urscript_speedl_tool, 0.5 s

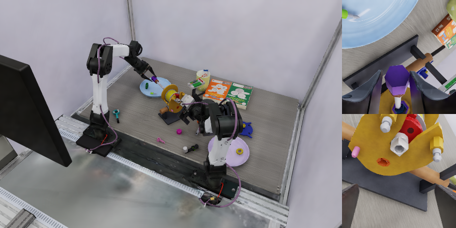R 77 873 971, -61 14 78, 62 -53 58, 86. L -109 876 1238, 59 79 18, 67 -60 43, 27. Camera 1006, 0 69 73, 100 0 0

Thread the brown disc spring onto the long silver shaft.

speedl(in_tool([0.000, 0.000, 0.000, 0.00, 0.00, 0.00]), a=5) # right
rq_move(0) # right
speedl(in_tool([-0.015, 0.000, 0.004, 0.00, 0.00, 0.00]), a=5) # left
rq_move(255) # left
